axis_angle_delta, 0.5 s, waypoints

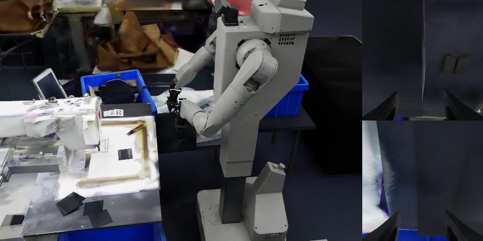R 335 -564 141, 17 3 -98, -10 99 1, 51. L 308 -285 140, 18 3 -98, -10 99 1, 51. Base. Head -8 55. Camera 481 1592 1540, -8 -82 -56, -99 10 0

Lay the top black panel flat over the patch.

right position: 0.2 -0.2 -1.6; gripper: 5.2
left position: -1.0 0.1 -2.0; rotation: 0.72 0.47 -0.51 0.7; gripper: 5.2
base: -0.1 0.0 0.0
head: 0.0 0.2
